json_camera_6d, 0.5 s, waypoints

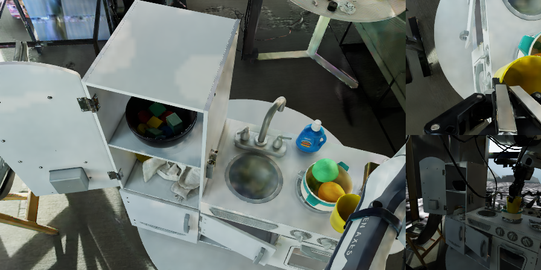R 316 196 731, -28 37 89, 34 -82 45, 4. Camera 869, 3 -57 -82
{"arm": {"position": [0.316, 0.196, 0.731], "rotation": [-0.897, -0.430, -0.100, 0.345, -0.824, 0.450], "gripper": 0.004}}

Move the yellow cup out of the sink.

{"arm": {"position": [0.389, 0.217, 0.786], "rotation": [-0.892, -0.438, -0.112, 0.348, -0.822, 0.450], "gripper": 0.000}}
